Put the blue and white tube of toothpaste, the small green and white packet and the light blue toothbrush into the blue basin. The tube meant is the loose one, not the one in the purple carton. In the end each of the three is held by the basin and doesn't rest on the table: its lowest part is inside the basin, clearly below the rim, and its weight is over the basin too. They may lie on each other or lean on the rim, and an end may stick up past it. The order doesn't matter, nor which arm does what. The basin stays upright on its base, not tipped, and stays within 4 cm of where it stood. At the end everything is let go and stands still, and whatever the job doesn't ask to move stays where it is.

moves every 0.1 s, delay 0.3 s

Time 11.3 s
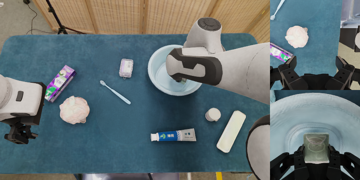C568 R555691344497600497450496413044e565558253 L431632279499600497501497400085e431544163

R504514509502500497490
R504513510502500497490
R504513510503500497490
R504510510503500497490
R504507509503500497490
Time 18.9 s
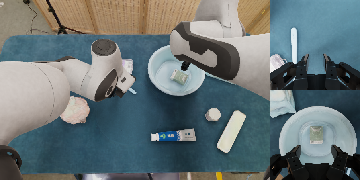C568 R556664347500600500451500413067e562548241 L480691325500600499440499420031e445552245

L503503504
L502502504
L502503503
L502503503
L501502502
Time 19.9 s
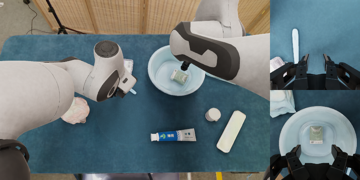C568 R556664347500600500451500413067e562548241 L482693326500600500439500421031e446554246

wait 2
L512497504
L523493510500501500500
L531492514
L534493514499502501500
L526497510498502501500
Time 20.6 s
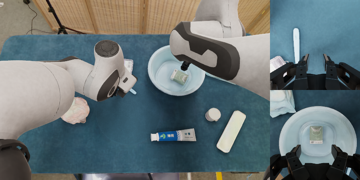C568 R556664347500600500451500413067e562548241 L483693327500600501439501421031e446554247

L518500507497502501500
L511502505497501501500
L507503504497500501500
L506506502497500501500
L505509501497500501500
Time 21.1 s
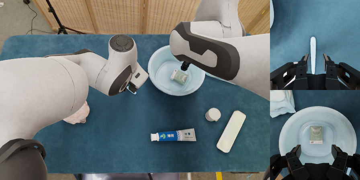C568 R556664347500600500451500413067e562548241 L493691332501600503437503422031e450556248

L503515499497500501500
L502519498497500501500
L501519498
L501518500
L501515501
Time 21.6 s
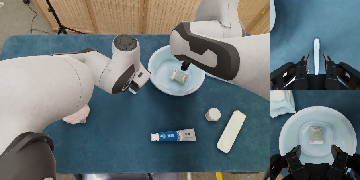C568 R556664347500600500451500413067e562548241 L495694333500600502437502422031e451559251

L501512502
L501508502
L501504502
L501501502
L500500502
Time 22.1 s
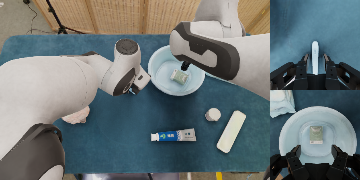C568 R556664347500600500451500413067e562548241 L495700332499600500437499422031e452562253

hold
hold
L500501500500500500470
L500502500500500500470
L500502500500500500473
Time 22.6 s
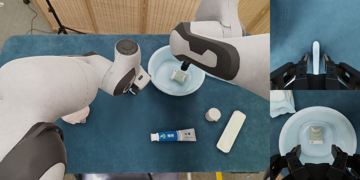C568 R556664347500600500451500413067e562548241 L495700332500600500437500422031e453563254

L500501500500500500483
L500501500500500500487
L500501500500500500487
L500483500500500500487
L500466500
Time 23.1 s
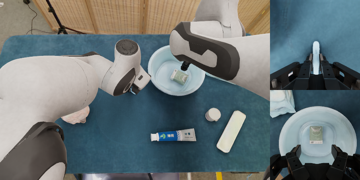C568 R556664347500600500451500413067e562548241 L495700333500600500437500422013e453563254

L500444499
L498427496
L498416492
L498412488
L498436485497500499490
L497460484496500498490
L497483484495501498490
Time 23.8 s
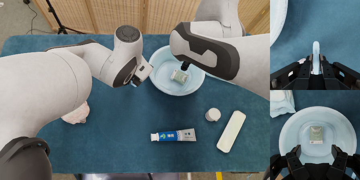C568 R556664347500600500451500413067e562548241 L496683336499600503437502422013e451556248

L497495484495501498490
L497498485495501498490
L497497486495501498490
L497496489497501499490
L497494492
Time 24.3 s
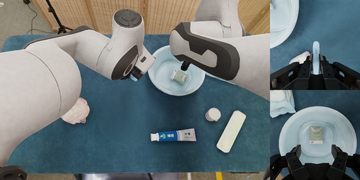C568 R556664347500600500451500413067e562548241 L496671336499600503438502422013e449551242

L499494494
L500495496
L500497498
hold
hold
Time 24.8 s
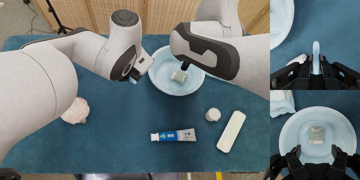C568 R556664347500600500451500413067e562548241 L495671333500600500437500422013e448550241

L500502501
L500502502
L500501502
L500501502
L500501502
L500501502
L500501502
L500501502
R497503486500497500500 L500501502
R494506472500494500500 L500501502
R491508459500491500500 L500501502
R490507450501489500500 L500501502
R489504446501488500500 L501501502
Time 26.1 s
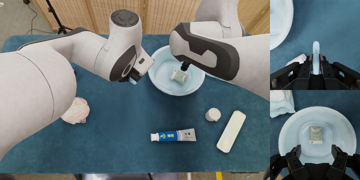C568 R556665347500600499451499413067e561548241 L495670332500600500437500422013e447550240

R489502444501487501500 L501501502
R489501443501487501500 L501501502
R489502443502487501500 L501501502
R490503444502488501500 L515497501498499497490
R490503444502488500500 L529493501496498495490
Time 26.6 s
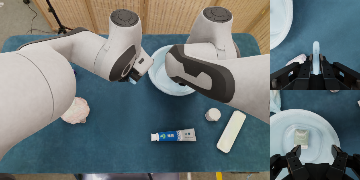C568 R553670333501600498461498408067e559545234 L495670332500600500437500422013e447550240

R490503444502488500500 L542490500494498493490
R490503445502487500500 L550488499492498492490
R490504445502487500500 L552488498492498491490
R491504446502487500500 L552488499492497491490
R492506446502487500500 L551489499491497492490
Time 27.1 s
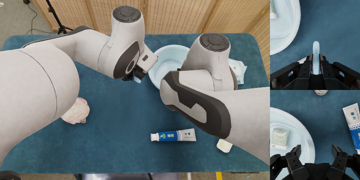C568 R548673313500600498475498403067e556540221 L501668333504600498439501421013e448551241

R492506447502487500500 L551489499491496492490
R492509448502488500500 L551488499491496492490
R492511449502488500500 L552488499491496491490
R493516452503488500500 L551488498491496491490
R493519454503487500500 L551487498492496491490
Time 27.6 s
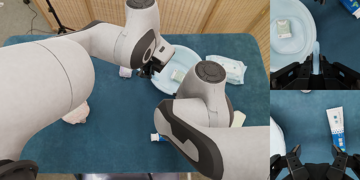C568 R545677297500600497488497401067e553537211 L517664332515599491441502419013e451554245

R495527463502490500500 L551488499492496491490
R497534471502493499500 L552488498492496491490
R499526482501495500500 L553491498491496491490
R499518490500497500500 L553494498491496491490
R499510497 L551503499491496491490
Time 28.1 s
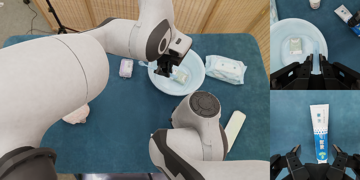C568 R542685280500600499501499400067e551537205 L536659332528595484445502416013e454559250

R499504501 L549512500492497491490
R499502501 L539525500493497492490
R500502501 L530535501494497494490
R500502501 L521539502496498495490
R501502501 L515536503498498497490
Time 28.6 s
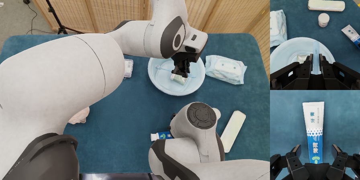C568 R541690276500600499503499400067e551537208 L552658331538590479449501414013e458565254

R502502501 L511529503499499497490
L510517503
L509512502
L509509502
L509509501
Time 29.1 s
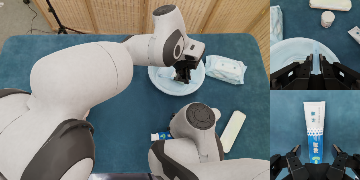C568 R541690276500600500504500400067e551537209 L557673331541588475451498413013e461574260

L509509501
L509509501
L509508501
L508508501
L508507501
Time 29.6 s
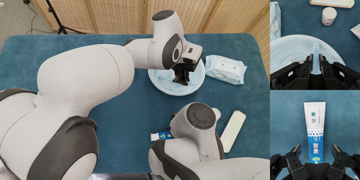C568 R541690276500600500505500400067e551537209 L557678331542587475451498413013e462577261

L508505501
L508502501
L508499502
L508498502
L508498501501501498514
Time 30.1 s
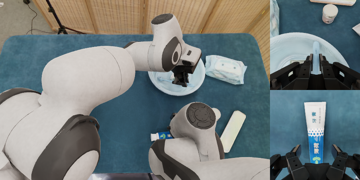C568 R541690277500600500505500400067e551537210 L557682331542587475451498413013e462578262

L507499501501501498511
L505500500501500499511
L503500500
hold
hold
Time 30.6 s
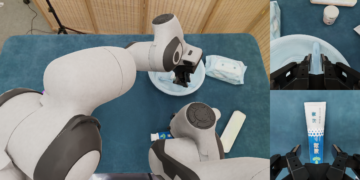C568 R541690277500600500505500400067e551537210 L559681332543587475451499413021e463579262

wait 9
R500508499 L497485500500500502506
R500517500 L496470499501500503506
R500524500 L495457498502500505500
R500528502 L484454493502500507505
R499528502 L473456488503501510505
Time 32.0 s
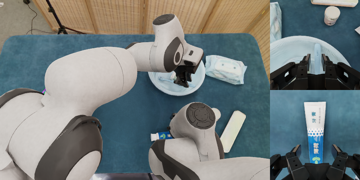C568 R541691276500600499505499400067e551537211 L560681332543587476451501413028e463578262

R499521503 L458469484503501512508
R499513504501502502500 L447480480503501513500
R500507505502502502500 L441490478503500513508
R501502505502502501500 L437495476503500513505
R502501504502502501460 L436497476503500513508
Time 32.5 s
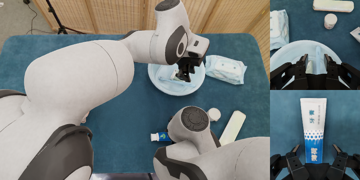C568 R541699275501600498506498400067e554540221 L557666333541589480451503413038e461571257

R502501503502502501460 L437498477504500512505
R502501502502501500460 L439497478505500511508
R501502501501501500460 L440497479506500511505
R500501499500501500460 L440497479506501511508
R499501498500500500462 L440497479506501511505
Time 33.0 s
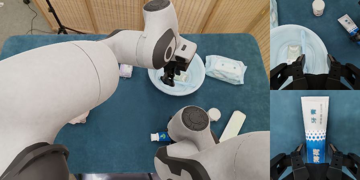C568 R541700276500600499505499400049e554540224 L540665328531594482451500413050e456560250

R498494498500500500462 L440497479506501510509
R498486498500500500463 L440497479506501510505
R498476498 L440497479506501510508
R500466497 L441496479506502510505
R503458497 L442496479506502510510
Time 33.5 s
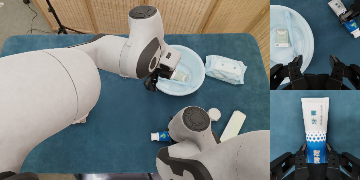C568 R542700277500600500504500400038e554540224 L523665323522597487452499412062e451552242

R503453496500497498490 L442496479506502509505
R502451495501497498490 L442496479506502509509
R501450494501497499490 L442496479506502509505
R501462493 L456496483505502507500
R502465492 L459495484505502507505
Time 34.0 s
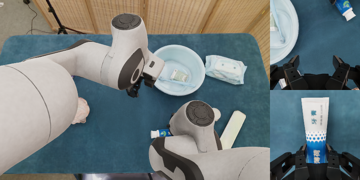C568 R541691278499600499502499400038e551538213 L506666319512599492452499412074e447546233

R502469491 L463495485505502507505
R502471491 L463496486504502507500
R501476491 L470496488503501505500
R500478492 L473496489503500504500
R499480492e493504466 L475496490503501504500
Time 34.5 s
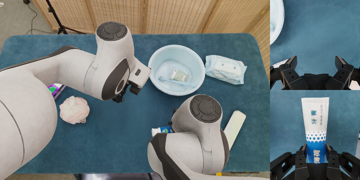C568 R541680279500600500503500400038e550537197 L493665315506600496451500413083e444542227

R499481492e493505468 L476497491503501504500
R499482493 L477497491502501504500
R500483493 L478496492502501503500
R500483494 L478496492502501503500
R500484494 L478496492502502503500
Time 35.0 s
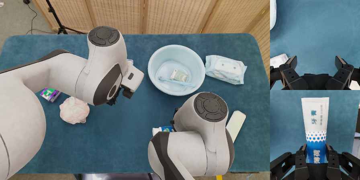C568 R541675278500600500503500400038e549537190 L487665313503600498452500412083e442541223

R500485494 L479496492502502503500
R500487495 L483496493502502503500
R499489495 L486496494502502503500
R499490495 L488497495502502503500
R499491495 L489497495502502503500
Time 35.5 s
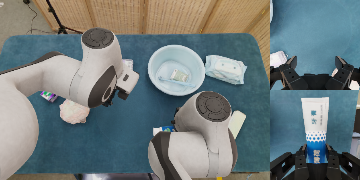C568 R541672278500600500503500400038e549538186 L484665312502600498452499412083e441540221

R499492495 L489497495502502502500
R499492495 L491497496
R499492496 L493497497
R500494498 L496498498
R500497499
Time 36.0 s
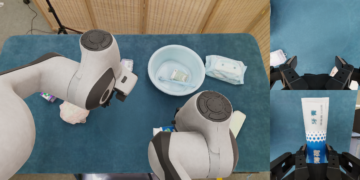C568 R541671277500600500503500400038e549538184 L481665311501600499451500413083e441540220

hold
L501501501
R501503499 L501501502
R500503499 L501501502
R500503499 L501501501
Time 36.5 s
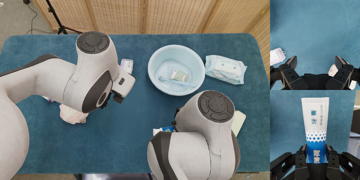C568 R541669277500600500505500400038e547539180 L480664310500600500451500413083e440539218

R500502499 L501501501
R500502500 L501501501
L501501501
L501501501
L501501501
L501501501
L501501501
L501501501
L501501501
R500500502 L501501501
R502498516500503497490 L501501502
R504496529500506495490 L501501502
R506495542500509493490 L501500502
R506496549500510492490
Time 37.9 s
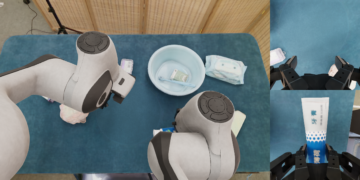C568 R541670276500600499505499400038e547538182 L480664310500600500451500413083e440539218

R505497551499510491490
R504498551498511491490
R504498551498511491490
R504497550497511492490
R505497549496512492490
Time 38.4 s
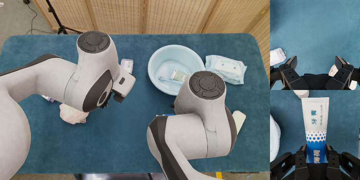C568 R544667290509600501496501400038e546537193 L480664311500600500451500413083e440539218

R506496549496512491490
R506495549496512491490
R506495550496512491490
R506495550496512491490
R507495551496512490490
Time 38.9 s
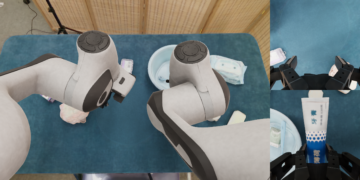C568 R547666307518598498484501401038e550538211 L480664311500600500451500413083e440539218

R507495551496512490490
R506495551496512490490
R506496552497512490490
R507496552497512489490
R508500552496512489490
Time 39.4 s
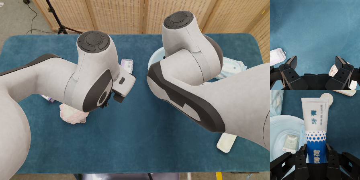C568 R549664321526596492473500404038e557541227 L480664311500600500451500413083e440539218

R509504552496512489490
R509513549496512489490
R508520546496512489490
R507530537497510490490
R506536529497508491490
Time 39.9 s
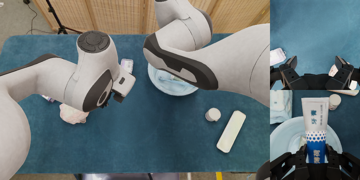C568 R551664339533593484460498408038e560552246 L480664311500600500451500413083e440539218

R505537519499506492490
R505532513499504493490
R504524509500503494490
R504511508501502495490
R504506509503502495490
